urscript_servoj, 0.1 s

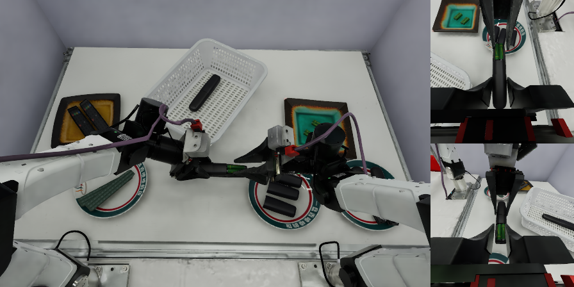R joints 19 86 23 51 -67 -15, 238 -60 145, 6 99 -9, 100 -5 6, 25. L joints -29 93 50 -6 54 44, 252 17 112, -8 -89 -45, -100 9 0, 35. Camera 1 5 707, 47 -1 -88, -2 -100 1
servoj([0.3356, 1.4931, 0.4044, 0.8853, -1.1632, -0.2577]) # right
rq_move(182) # right
servoj([-0.5122, 1.6295, 0.8690, -0.1107, 0.9486, 0.7732]) # left
rq_move(151) # left

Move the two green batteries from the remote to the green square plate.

servoj([0.3433, 1.5401, 0.4064, 0.9578, -1.1221, -0.2235]) # right
rq_move(185) # right
rq_move(255) # left
